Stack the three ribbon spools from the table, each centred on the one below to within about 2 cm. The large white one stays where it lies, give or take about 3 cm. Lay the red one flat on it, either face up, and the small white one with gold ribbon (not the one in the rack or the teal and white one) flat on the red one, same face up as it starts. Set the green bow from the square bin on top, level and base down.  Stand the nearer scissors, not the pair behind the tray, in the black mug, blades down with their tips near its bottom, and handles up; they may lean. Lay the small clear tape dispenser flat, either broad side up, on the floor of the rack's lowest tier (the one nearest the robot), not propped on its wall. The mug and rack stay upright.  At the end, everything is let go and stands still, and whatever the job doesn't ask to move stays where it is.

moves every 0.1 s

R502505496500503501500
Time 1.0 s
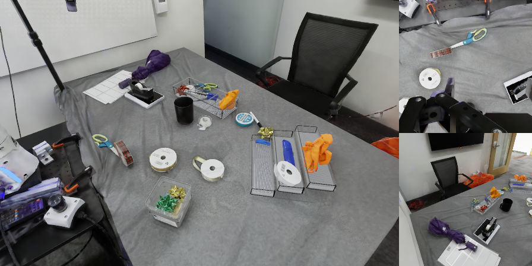C542 R412535415482598494459498591088e327474351

R504510491500505501500
R508522484500510502500
R512532478501515503500
R512532479501515502500
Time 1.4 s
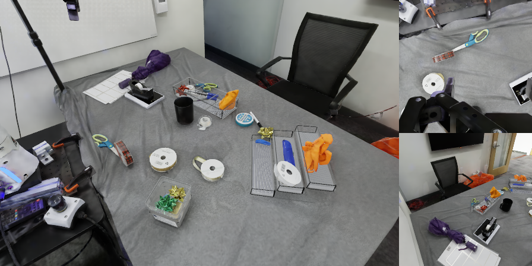C542 R414541411480598495467498594088e327474351

R511536479501517503500
R510538481501518503500
R509539483502518503500
R508541483502519503500
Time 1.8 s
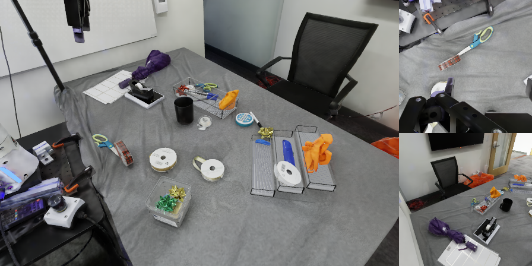C542 R417552404476597498482498598088e327474351

R508543483503519503500
R508541484502519503500
R508542484502520503476
R508543485502520504476
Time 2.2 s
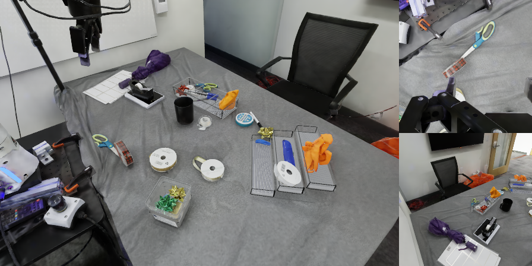C542 R420565399473596503500497600080e329474353

R508542485502519504479
R508543485502520504489
R509543485502520503500
R509542486502520503500
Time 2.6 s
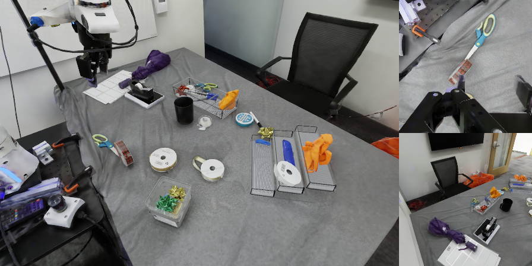C542 R422578394471595509518496598064e334473354

R509542486502520503500
R509543486502520504500
R508542486502519504500
R508544486501519504500
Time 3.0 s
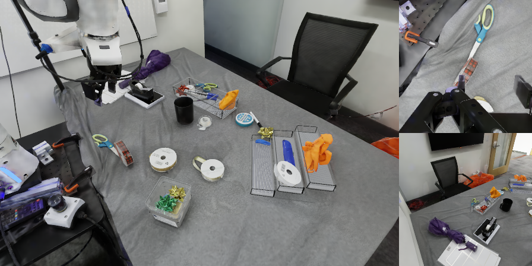C542 R424590389469594515535496594064e340472357

R509545486501520504500
R509544487501520504500
R508544487501520504500
R508545486501520504500
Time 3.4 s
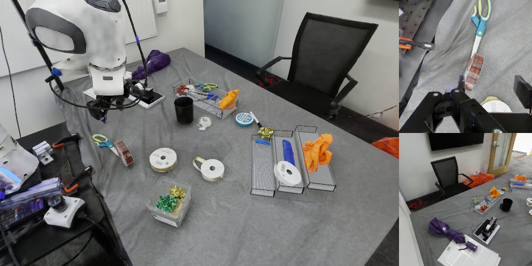C542 R426604385469593522551497586064e349473359

R508544487501519504500
R507541489501518503500
R506536491500515503500
R505530493500513502500
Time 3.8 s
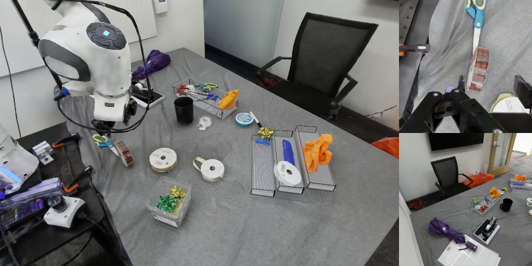C542 R428616382470592527564499577064e359474362

R505524494500511502500
R504518495501509501500
R504513496501507501500
R504510496501506500500
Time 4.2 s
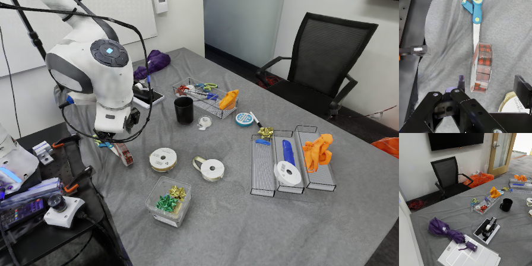C542 R428622381470591529570501572064e364475364

R504509497501506500500
R505509497501505500500
R504510497501505500500
R504510496501505500500
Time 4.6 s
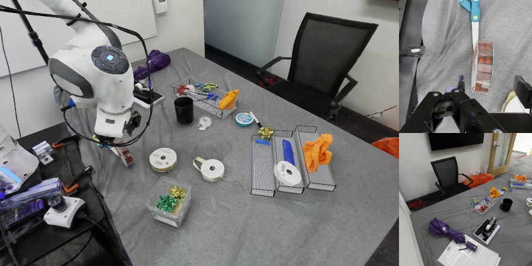C542 R428624381470591530573501569064e367476365

R504507497501504500500
R504504497501503499500
R504501497
R505499498
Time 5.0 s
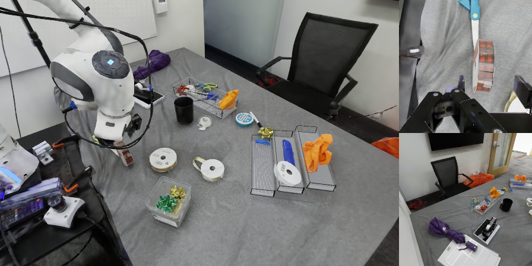C542 R428626381471591530574502567064e368477365

R504499498
R504499498
R503499498
R502499499
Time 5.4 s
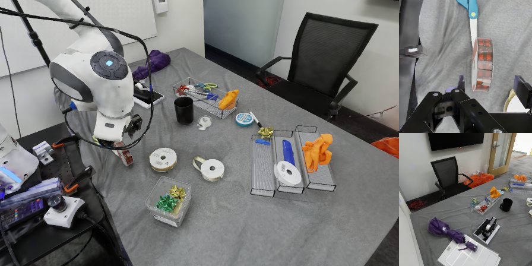C542 R429626380472591531575501566064e368477365

hold
hold
hold
hold
R498506502
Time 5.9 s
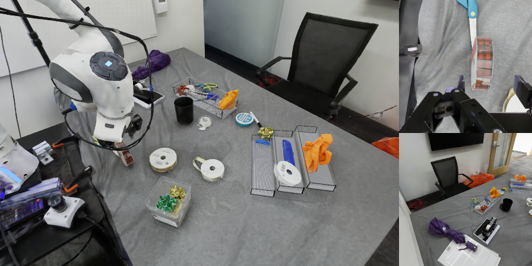C542 R429626380472591531575500566064e368477365

R496512504
R494519505
R492523506
R491523506
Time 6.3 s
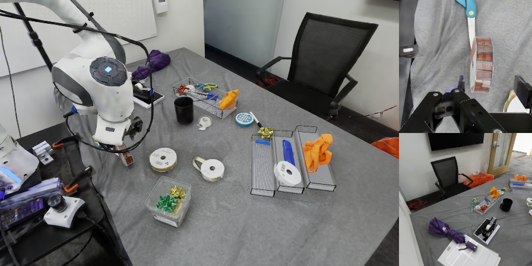C542 R428629381473591533575499566064e371478366

R491521506
R493515504
R494512504
R495511504
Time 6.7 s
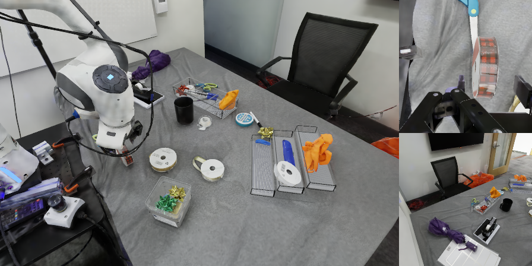C542 R427633382472591532575500566064e374479368

R494511505
R494512505
R493512505
R494509504
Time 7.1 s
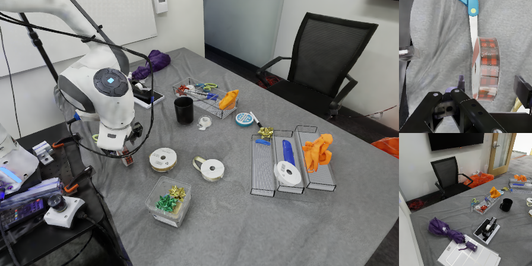C542 R427635382472591532575499566064e375480368

R495507503
R496505503
R496503503
R496503503500500500460
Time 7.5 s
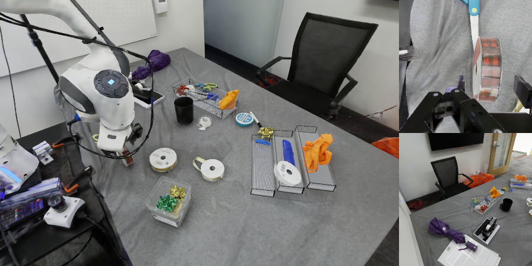C542 R426636382472591532575500566063e376480369

R496503503500500500460
R496503503500500500460
R497502502499499501460
R498501501499499500460
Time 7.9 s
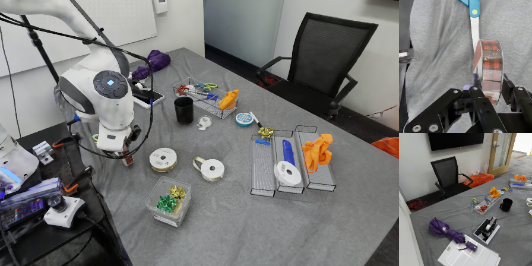C542 R426637383472590532575500566028e376480369

R500500500499500500470
R500500500500500500474
R500500500500500500474
R500500500500500500474
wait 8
R500497499
R500493499
R505486499502500496490
R508479499504499493490
R515472499508498488490
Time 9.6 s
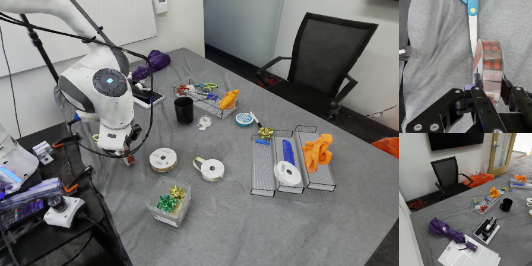C542 R427636383475591533574497567027e375480369

R519468498512498483490
R522466497515498480490
R523467495516498479490
R524468493516498478490
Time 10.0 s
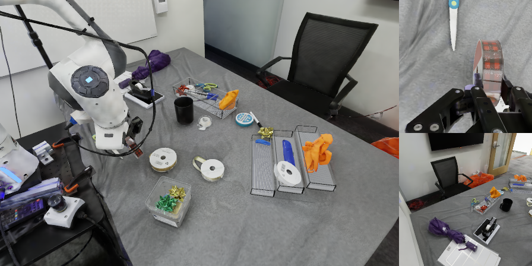C542 R434630384488590542571478567027e370478366

R526469493515497477490
R528472494515497477490
R529474495515497477490
R530478497516496478490
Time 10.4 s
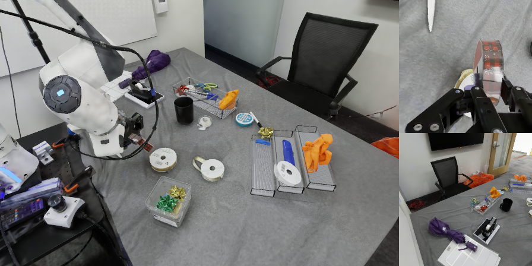C542 R442624382508583555560452564027e368477363

R532482497517496478490
R535490496517496477490
R536500494516496477490
R532513494516496478490
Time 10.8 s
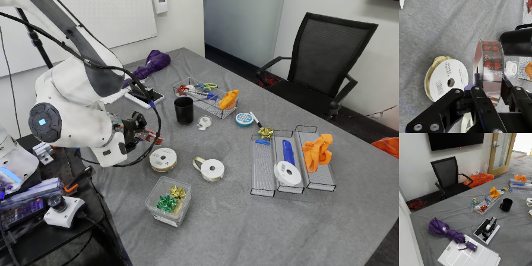C542 R450621383523570568545431556027e372478362

R529522494515496478490
R524528494514497479490
R521529493513497480490
R517521494510498485490
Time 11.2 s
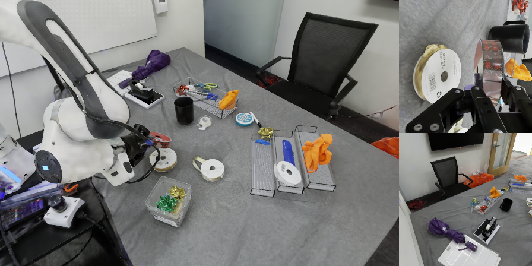C542 R453629382532556577529417548027e386485361

R516518494508498489490
R515513496506499491490
R515509498505499492490
R513503499504500494490
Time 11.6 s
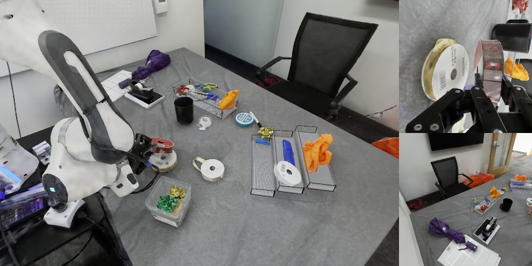C542 R455635382534551579523414545027e394492360

R511502499504500495490
R510501498504500496490
R510502498504501496490
R509502498503501497490
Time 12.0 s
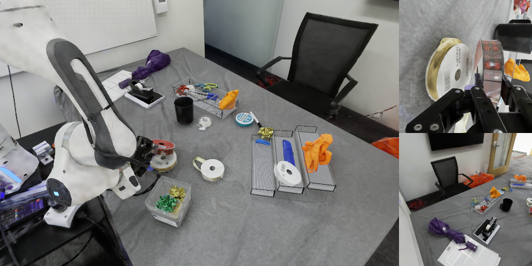C542 R455637382535550579522413545027e397494360

R509502498503501497490
R509501498503501497490
R509499498503501497490
R509499497503501497490
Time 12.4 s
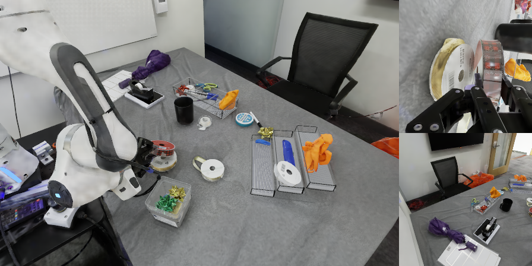C542 R455638382535550580521413545027e398495359

R509499497503501497490
R509498497503501497490
R509498498503501497490
R509498498502501497490
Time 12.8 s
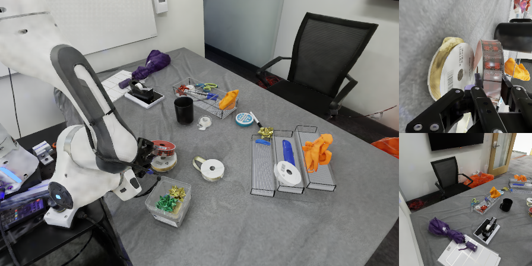C542 R456638382535549580521413544027e399496359

R507498498502500498490
R504498498
R502497499
R500497500
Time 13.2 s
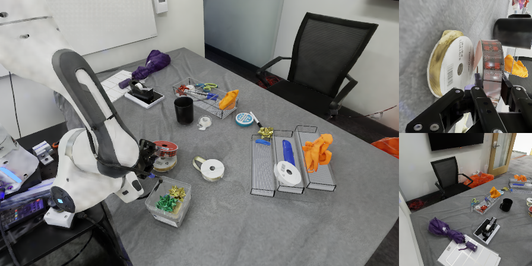C542 R458639381537547580520412543027e400497358

R498498501
R498498502
R498498501
R498498501
R498498500
R498498500
R498498500
R498498500
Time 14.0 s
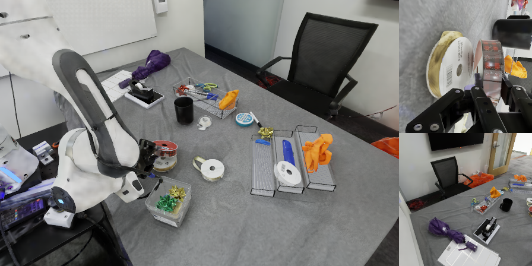C542 R458638381536547581519412542027e400497358

R499498500
R499498500
R500498500
R500498500
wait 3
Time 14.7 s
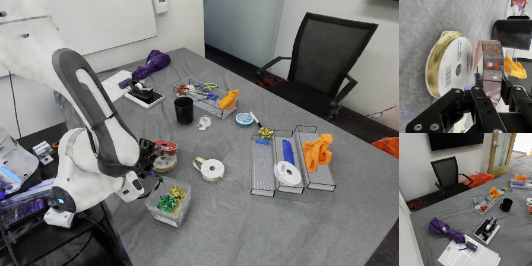C542 R458638381536547581519412543027e400497358

hold
hold
hold
R499500500500501500540
R499500500500501500540
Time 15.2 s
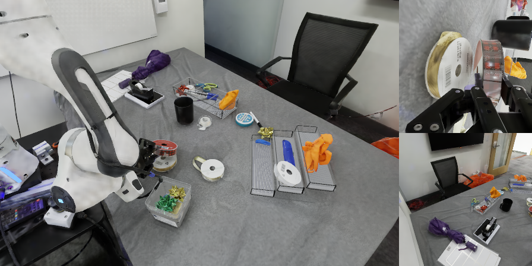C542 R457638382536547581519412542031e399496358

R500500499500501500540
R500500499500501500540
R501500499500501500540
R501500500500500500534
